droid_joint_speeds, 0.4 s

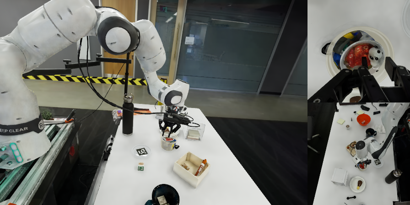R joints 1 56 20 -92 -20 139 -49, 604 221 90, -12 4 -99, -97 20 13, 34. Camera 348 -519 615, 19 90 -38, 98 -16 10

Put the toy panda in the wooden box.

[0.01, 0.06, 0.00, 0.03, -0.02, 0.02, 0.01, 0.61]
